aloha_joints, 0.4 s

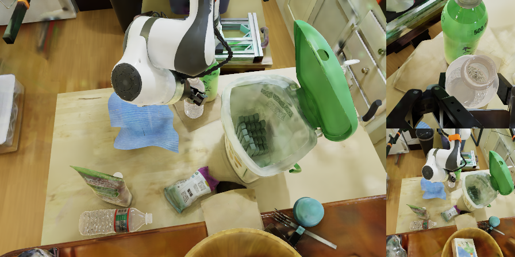R joints -15 8 0 -118 13 91 19, 404 -45 143, -50 37 -78, 62 78 -3, 61. Camera 881 -47 822, -45 0 -89, 1 100 -1
[-0.258, 0.147, -0.004, -2.061, 0.227, 1.581, 0.334, 0.72]

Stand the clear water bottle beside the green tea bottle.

[-0.259, 0.168, -0.004, -2.042, 0.233, 1.587, 0.328, 0.72]
